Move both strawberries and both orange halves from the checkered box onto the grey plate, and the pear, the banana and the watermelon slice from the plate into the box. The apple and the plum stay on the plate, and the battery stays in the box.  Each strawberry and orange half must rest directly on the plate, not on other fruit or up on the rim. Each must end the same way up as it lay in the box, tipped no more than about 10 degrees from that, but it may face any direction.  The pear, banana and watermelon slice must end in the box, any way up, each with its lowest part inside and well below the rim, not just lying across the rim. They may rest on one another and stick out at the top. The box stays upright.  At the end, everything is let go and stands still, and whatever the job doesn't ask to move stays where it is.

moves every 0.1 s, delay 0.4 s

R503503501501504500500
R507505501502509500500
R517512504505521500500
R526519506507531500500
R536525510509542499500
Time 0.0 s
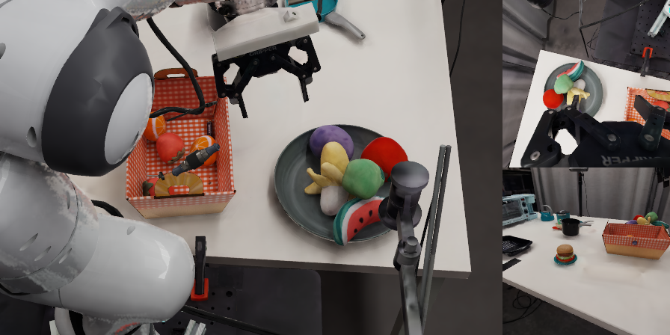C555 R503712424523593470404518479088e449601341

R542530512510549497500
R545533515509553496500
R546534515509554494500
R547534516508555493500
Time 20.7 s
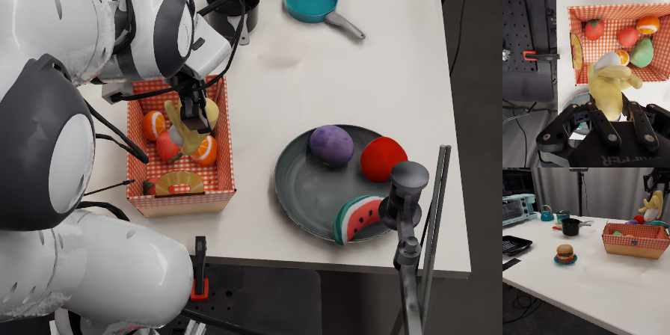C555 R475726431519598504493497600041e439603328

R507562500500502503490
R505557501
R503548502
R502542502
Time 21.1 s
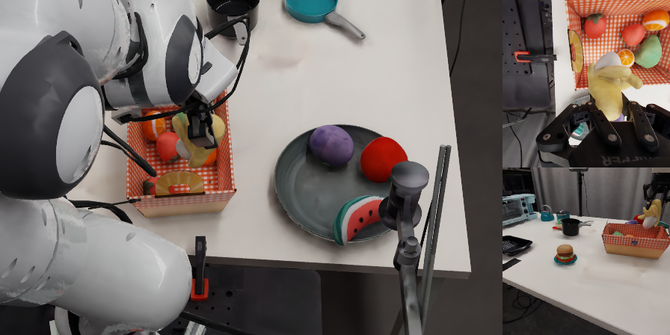C555 R478738430519598507495494600041e442601338

R501533504
R501527505
R500518506
R499512506
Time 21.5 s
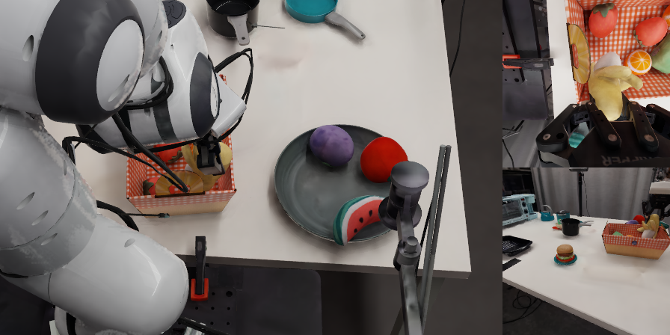C555 R480751428518598506496494600041e447601352

R499507506
R499505506
R499503505501500501519
R499503504501500501519
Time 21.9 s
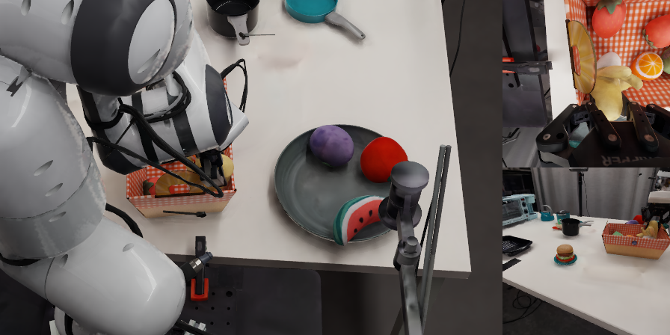C555 R480757428517598506496495600041e452602361

R499502503501500501519
R499501501500500501513
R498494500
R496487499
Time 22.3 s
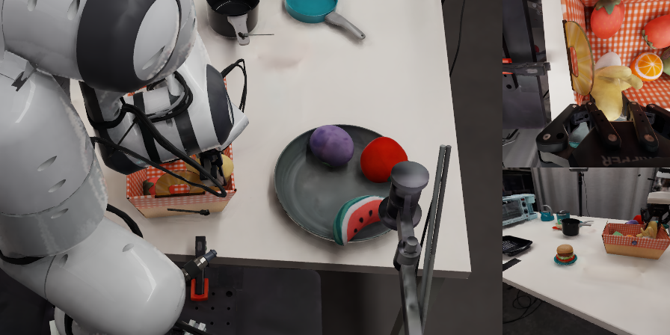C555 R480758429517598506496494600047e453602362

R494472498
R491458495
R487444493
R484435490500499499500
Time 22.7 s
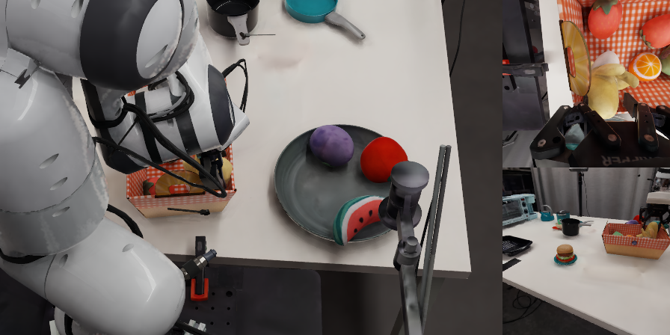C555 R480758429516598506497494600060e453602362

R473439499500503500506
R463447508499506501506
R450464525498511503505
R442479541496515505500
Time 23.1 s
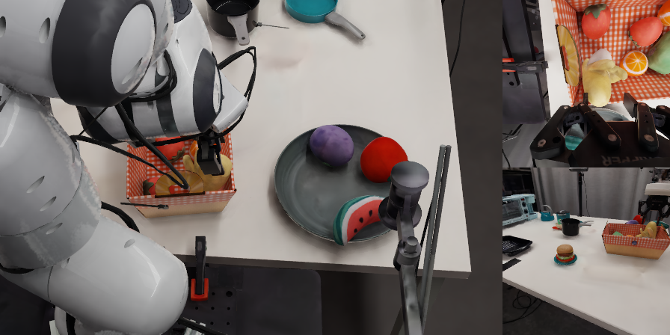C555 R479749431516599505498495600060e447601353

R440497548495517506500
R442512552494518507500
R455529541494515507500
R467540531494512507500
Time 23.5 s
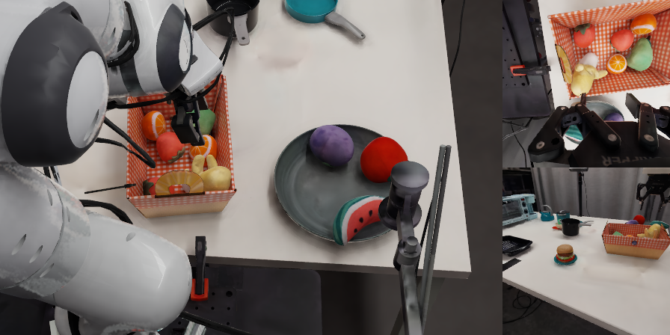C555 R471734436518598505505494600066e441601340

R481539517494508506500
R489532509496504504500
R494519505498502502500
R497508502
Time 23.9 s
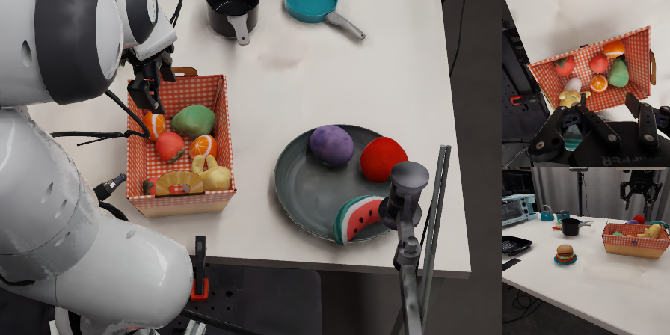C555 R456735450516599502520495598066e442601352

R499501501
hold
hold
hold
